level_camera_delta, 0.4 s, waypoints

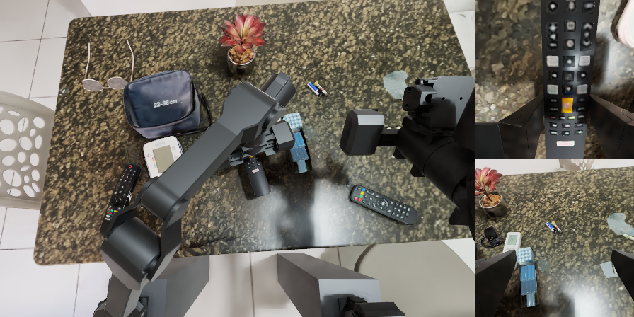R 234 380 184, -2 66 75, 100 3 0, 85. L 16 587 178, 1 100 -1, 96 0 29, 34. Camera 655, -2 96 28, 100 2 0

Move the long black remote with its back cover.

R442566560475501499488 L442499420499524501486
